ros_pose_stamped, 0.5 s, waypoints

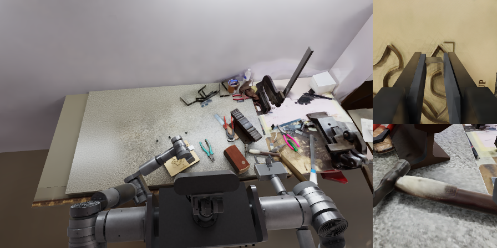R 360 -416 85, 91 1 -41, 2 -100 2, 80. L 420 26 59, 14 -18 -97, -88 -47 -5, 11. Camera -95 45 1246, 53 -2 -85, -7 -100 -2
right_pose: {position: {x: 0.3601, y: -0.4164, z: 0.0850}, orientation: {x: 0.838, y: 0.014, z: 0.545, w: 0.004}}
right_gripper: {position: 0.0800}
left_pose: {position: {x: 0.4204, y: 0.0265, z: 0.0593}, orientation: {x: 0.849, y: -0.515, z: 0.109, w: 0.040}}
left_gripper: {position: 0.0110}

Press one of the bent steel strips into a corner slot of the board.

right_pose: {position: {x: 0.3615, y: -0.4167, z: 0.0869}, orientation: {x: 0.838, y: 0.014, z: 0.545, w: 0.004}}
left_pose: {position: {x: 0.4128, y: 0.0188, z: 0.0562}, orientation: {x: 0.848, y: -0.517, z: 0.106, w: 0.048}}
left_gripper: {position: 0.0046}
